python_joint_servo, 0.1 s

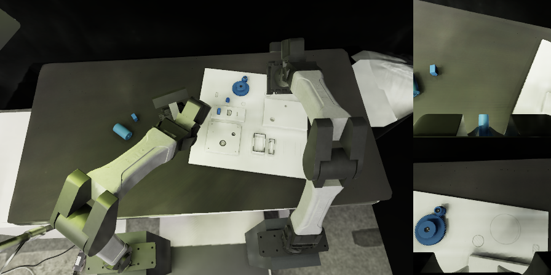R joints -3 114 89 -33 0 1, 467 -274 77, 54 -3 -84, -6 -100 -1, 40. L joints -39 100 70 -30 -37 -45, 357 59 92, 70 21 -69, 28 -96 0, 12. Camera -20 -8 877, 40 -2 -92, -9 -100 -1
right.servo_j([-0.048, 1.988, 1.556, -0.574, 0.002, 0.011])
right.gripper.move(0.040)
left.servo_j([-0.683, 1.744, 1.225, -0.515, -0.644, -0.786])
left.gripper.move(0.012)

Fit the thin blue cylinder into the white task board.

right.servo_j([-0.140, 1.897, 1.494, -0.586, 0.012, 0.028])
left.servo_j([-0.779, 1.803, 1.311, -0.575, -0.657, -0.828])
left.gripper.move(0.000)
